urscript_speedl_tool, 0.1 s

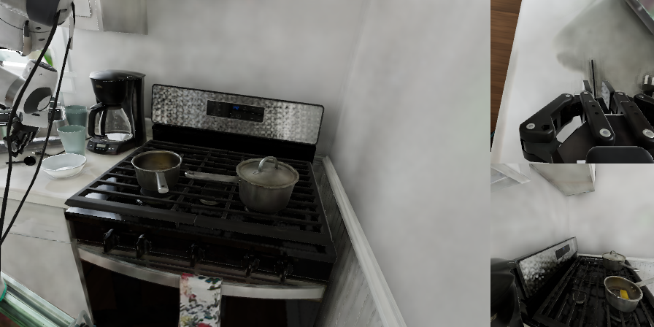R -763 422 848, -48 88 2, 0 -2 100, 22. Camera 480, 4 41 91, 99 -10 0

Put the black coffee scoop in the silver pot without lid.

speedl(in_tool([0.000, 0.003, 0.030, 0.00, 0.00, 0.00]), a=5)
rq_move(191)
